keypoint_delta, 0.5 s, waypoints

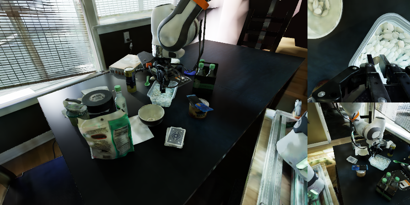R 29 381 625, 0 100 -3, -27 3 96, 16. Camera 480, -2 59 81, 100 4 0

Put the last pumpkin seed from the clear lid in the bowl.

R449507389501501525500499489
